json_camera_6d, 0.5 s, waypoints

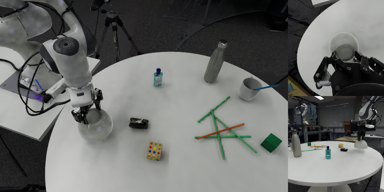R -210 81 802, 0 65 76, 51 -66 56, 76. Camera 800, 0 -65 -76
{"arm": {"position": [-0.210, 0.081, 0.802], "rotation": [-0.861, -0.388, 0.329, 0.509, -0.656, 0.558], "gripper": 0.076}}

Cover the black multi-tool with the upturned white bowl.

{"arm": {"position": [-0.037, 0.053, 0.821], "rotation": [-0.862, -0.386, 0.329, 0.507, -0.656, 0.559], "gripper": 0.036}}
